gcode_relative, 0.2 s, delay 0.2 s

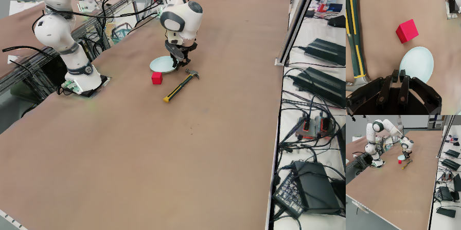R 434 280 35, -39 8 -92, -89 23 39, 4. Camera 848 -537 646, -34 57 -75, 91 41 -11

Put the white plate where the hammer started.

G91 G1 X-0.3 Y0.3 Z-0.5 A0.0 B0.0 C0.0 S0.3
